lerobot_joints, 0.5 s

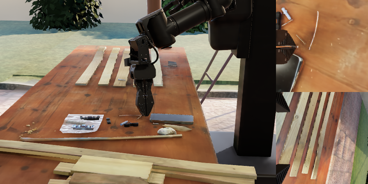R joints 26 -21 -75 -154 1 74 94, 268 -453 255, 75 29 -60, 37 -93 1, 108. L joints 96 98 75 -53 1 -3 -69, 318 738 28, -9 20 -98, -93 -37 1, 3. Camera 254 2121 516, 6 -96 -29, -100 -7 1
{"right_j1.pos": 25.9, "right_j2.pos": -20.9, "right_j3.pos": -75.0, "right_j4.pos": -154.1, "right_j5.pos": 1.2, "right_j6.pos": 74.0, "right_j7.pos": 94.4, "right_grip.pos": 100, "left_j1.pos": 95.8, "left_j2.pos": 98.1, "left_j3.pos": 74.6, "left_j4.pos": -53.3, "left_j5.pos": 0.6, "left_j6.pos": -2.8, "left_j7.pos": -68.9, "left_grip.pos": 3}

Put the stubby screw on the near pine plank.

{"right_j1.pos": 25.9, "right_j2.pos": -20.9, "right_j3.pos": -75.0, "right_j4.pos": -154.1, "right_j5.pos": 1.2, "right_j6.pos": 74.0, "right_j7.pos": 94.4, "right_grip.pos": 100, "left_j1.pos": 91.9, "left_j2.pos": 94.2, "left_j3.pos": 76.3, "left_j4.pos": -61.3, "left_j5.pos": -2.4, "left_j6.pos": 1.2, "left_j7.pos": -72.6, "left_grip.pos": 0}
